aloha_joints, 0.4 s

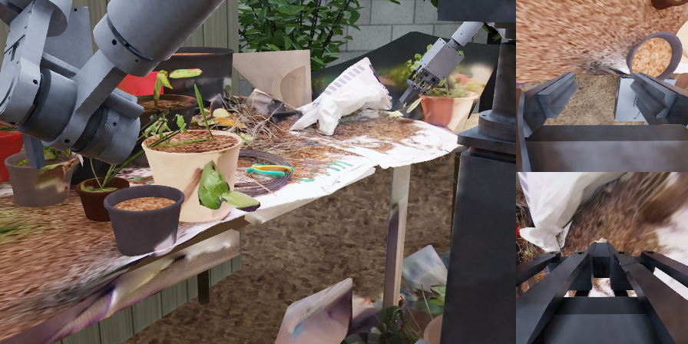R joints 98 -55 -30 -64 50 90 -10, 523 -737 101, 54 25 -80, -35 -80 -49, 0. L joints 50 67 -83 -109 -49 138 -51, 398 478 188, -1 -1 -100, 2 -100 1, 74. Camera -296 836 399, 65 -70 -30, -73 -68 0
[0.866, 1.172, -1.454, -1.911, -0.860, 2.408, -0.883, 1.00, 1.709, -0.957, -0.523, -1.123, 0.871, 1.576, -0.175, 0.00]

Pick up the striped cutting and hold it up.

[0.875, 1.167, -1.461, -1.915, -0.861, 2.406, -0.878, 1.00, 1.814, -0.942, -0.583, -1.235, 0.894, 1.797, 0.076, 0.00]
